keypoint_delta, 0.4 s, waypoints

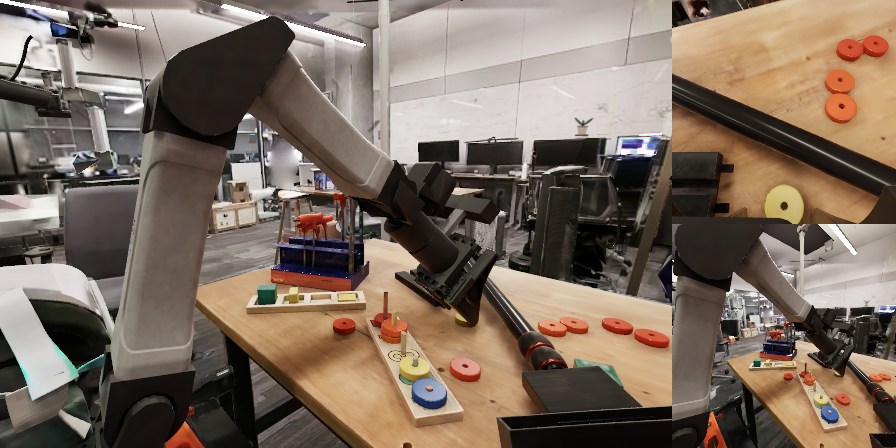R 193 255 498, 70 69 20, 29 -1 -96, 58. Camera 276, -1 21 98, 100 3 0

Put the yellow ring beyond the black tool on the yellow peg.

R506505500503498496499499504
